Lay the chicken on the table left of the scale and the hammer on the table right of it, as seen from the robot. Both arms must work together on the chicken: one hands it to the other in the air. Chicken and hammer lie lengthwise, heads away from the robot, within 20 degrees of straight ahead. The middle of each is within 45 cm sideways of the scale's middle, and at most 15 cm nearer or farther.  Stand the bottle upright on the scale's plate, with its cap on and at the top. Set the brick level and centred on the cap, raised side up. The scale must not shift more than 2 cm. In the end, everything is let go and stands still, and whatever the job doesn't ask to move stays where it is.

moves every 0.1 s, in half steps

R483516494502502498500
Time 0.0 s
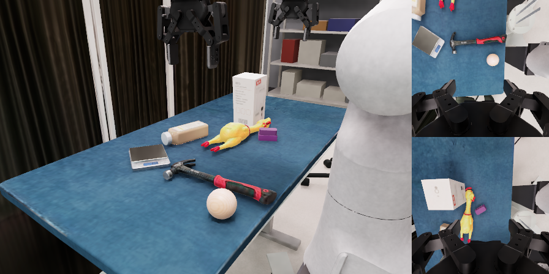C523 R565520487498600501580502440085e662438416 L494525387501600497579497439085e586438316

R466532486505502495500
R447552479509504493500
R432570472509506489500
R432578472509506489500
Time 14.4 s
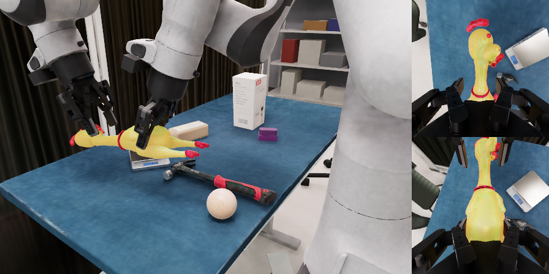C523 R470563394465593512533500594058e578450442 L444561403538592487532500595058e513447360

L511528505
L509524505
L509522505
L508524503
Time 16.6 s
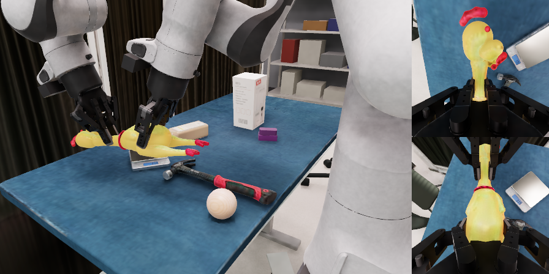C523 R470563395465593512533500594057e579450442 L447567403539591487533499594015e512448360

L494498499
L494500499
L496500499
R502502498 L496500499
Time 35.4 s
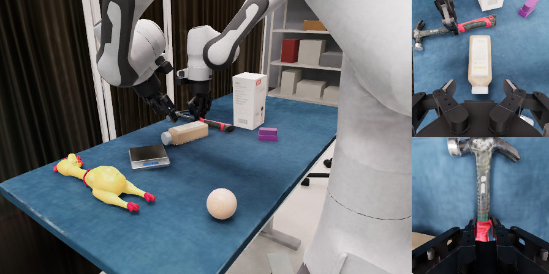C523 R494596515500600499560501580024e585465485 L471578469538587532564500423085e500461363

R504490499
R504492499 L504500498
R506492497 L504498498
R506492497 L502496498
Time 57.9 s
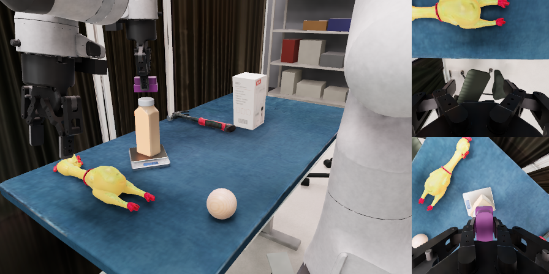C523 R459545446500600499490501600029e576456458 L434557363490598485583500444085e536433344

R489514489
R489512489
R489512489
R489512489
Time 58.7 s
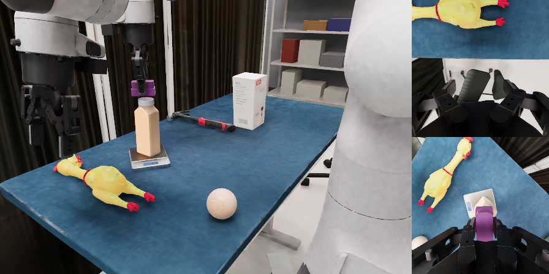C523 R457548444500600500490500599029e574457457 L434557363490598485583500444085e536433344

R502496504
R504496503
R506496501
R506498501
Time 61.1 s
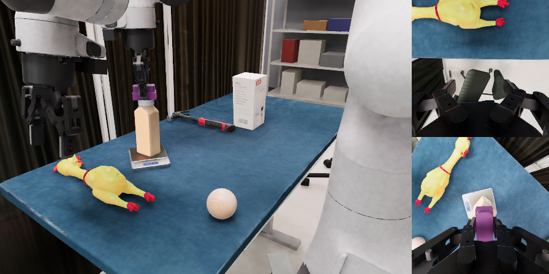C523 R458550444500600500490500599029e574458457 L434557363490598485583500444085e536433344

hold
hold
R500498500500500500540
R500498500500500500540
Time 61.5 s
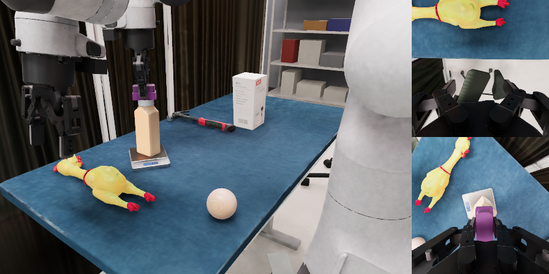C523 R458550444500600500490500599032e574458457 L434557363490598485583500444085e536433344

R500498500500500500540
R500498500500500500540
R500498500500500500532
R500498500500500500520
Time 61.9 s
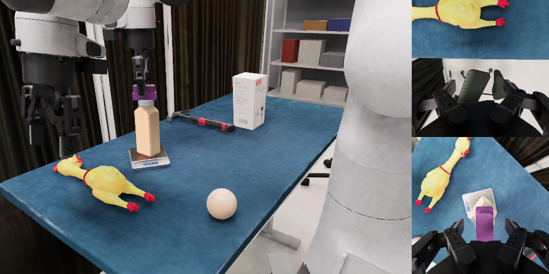C523 R458550444500600500490500599077e574458457 L434557363490598485583500444085e536433344

R500498500500500500507
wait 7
R500480500
R500462500
R500434500
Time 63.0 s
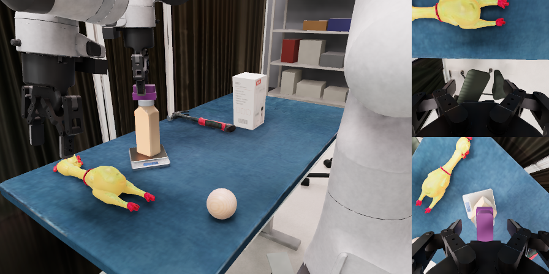C523 R457549444499600500490500599081e574458457 L434557363490598485583500444085e536433344

R502410502
R506402501
R510404499
R509432495
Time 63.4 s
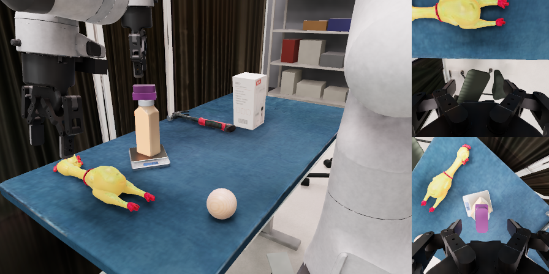C523 R457536446498600502491497600081e576455456 L434557363490598485583500444085e536433344

R511462493495498495500
R511484489493498495500
R511496489493498495500
R509498489493498495500
R509498489493498495500
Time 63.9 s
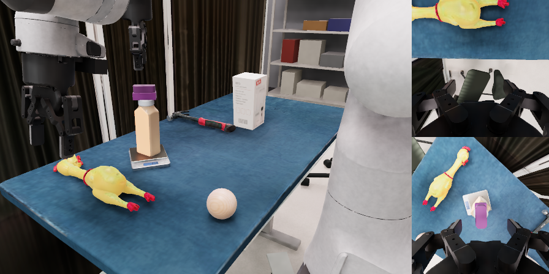C523 R457534446498600503491497600081e577454455 L434557363490598485583500444085e536433344

R509498489493498495500
R505496493494496497500
R500494498
R498496500
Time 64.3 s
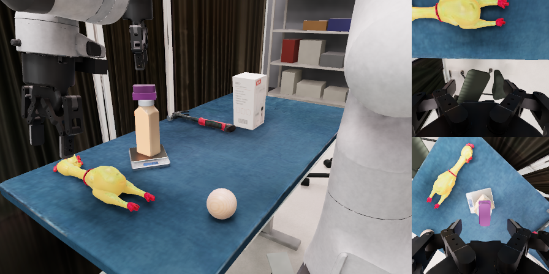C523 R458533444500600500490500599081e577454455 L434557363490598485583500444085e536433344

R496498502
hold
hold
hold
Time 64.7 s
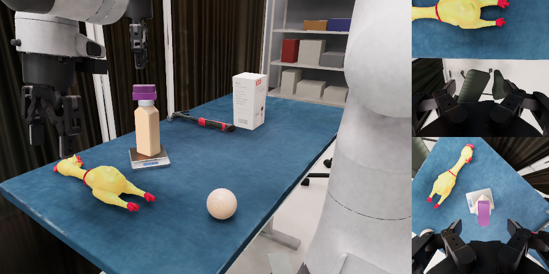C523 R458533445500600499489501599081e577454455 L434557363490598485583500444085e536433344

hold
hold
hold
hold
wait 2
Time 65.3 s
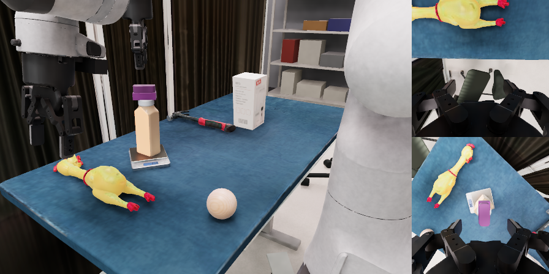C523 R458533444500600500489500599081e577454455 L434557363490598485583500444085e536433344

hold
hold
hold
hold
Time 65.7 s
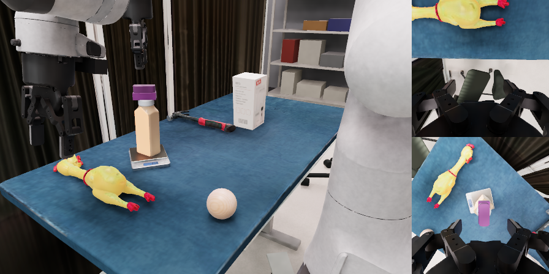C523 R458533444500600500489500599081e577454455 L434557363490598485583500444085e536433344

hold
hold
hold
hold
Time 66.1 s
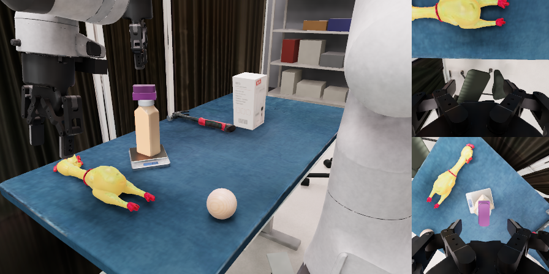C523 R458533444500600500489500599081e577454455 L434557363490598485583500444085e536433344

done
